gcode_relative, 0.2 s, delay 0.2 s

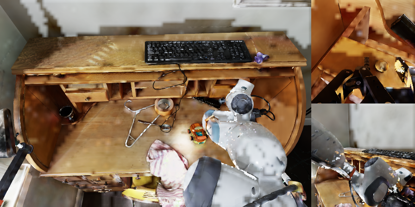R 769 -370 369, 64 -31 -71, -6 90 -44, 45. Camera 221 21 1082, 57 1 -82, 3 -100 0

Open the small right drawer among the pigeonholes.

G91 G1 X-0.6 Y0.5 Z0.5 A0.0 B0.0 C0.0 S45.0
